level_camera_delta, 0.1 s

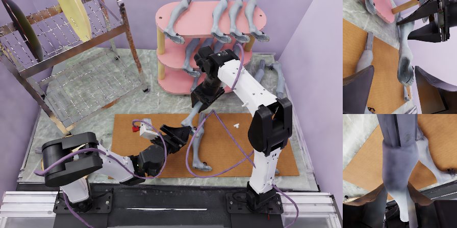R 123 792 509, -6 100 7, 70 9 -70, 29. L 61 799 409, 42 8 90, 41 -90 -11, 67. Camera 944, 2 86 52, 100 -3 0

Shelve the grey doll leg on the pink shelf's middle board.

R500500500500500500471 L508484511503499495501
